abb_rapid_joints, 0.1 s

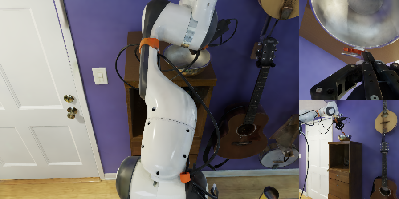R joints 21 1 -36 -61 16 99 -52, 616 -80 751, 62 11 -77, -55 76 -34, 2. Camera -207 2 1199, 74 2 -68, 3 -100 0
MoveAbsJ [21.4,1.3,-35.6,-61.2,15.8,99.1,-52.2], vmax, fine, tool0;
g_MoveTo 2.4;

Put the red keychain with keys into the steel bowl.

MoveAbsJ [19.0,4.8,-37.6,-59.3,19.2,97.6,-43.7], vmax, fine, tool0;
g_MoveTo 0.0;
